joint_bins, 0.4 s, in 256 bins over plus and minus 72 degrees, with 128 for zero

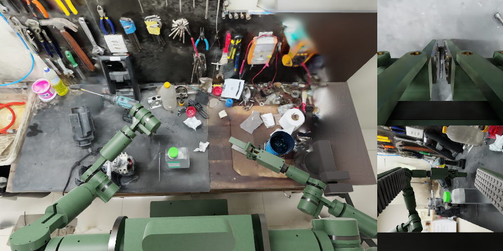R joints 96 -37 43 127 35 -9 -95, 377 -180 302, 54 81 -21, 0 -26 -97, 85. L joints -124 -104 133 -65 -11 96 -46, 515 190 46, 6 0 -100, 3 -100 1, 8. Camera 69 -7 1296, 36 0 -93, -2 -100 -1

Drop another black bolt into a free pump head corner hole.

128 128 128 128 128 128 128 255 144 152 117 67 119 132 147 0
